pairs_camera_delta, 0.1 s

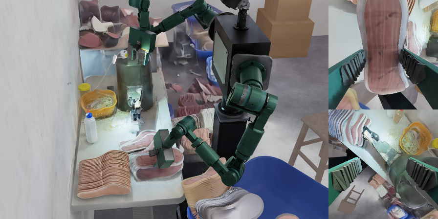R -131 -266 2070, -13 89 44, -76 -38 52, 80. L -41 228 1787, -32 46 83, -18 -89 43, 60. Camera 1330, 0 -83 -56

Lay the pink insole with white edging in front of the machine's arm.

R: position x=+17 y=+45 z=-41 rotation rx=-1.0 ry=+4.7 rz=+1.7 | L: position x=-3 y=-40 z=+8 rotation rx=-6.8 ry=-3.1 rz=+2.0 grip=-12
